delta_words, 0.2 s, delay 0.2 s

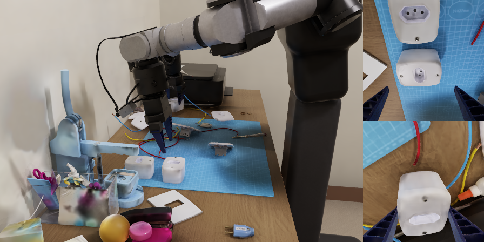R -35 422 1496, 2 97 24, -80 -13 58, 62. L -42 378 890, 16 99 -2, 17 0 99, 89. Camera 481, 0 33 94, 100 0 0

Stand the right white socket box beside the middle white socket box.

R up 39 near 51 tipnear 2 cw 9 close 40 L right 10 up 5 away 15 tipaway 2 cw 5 tipleft 6 close 1
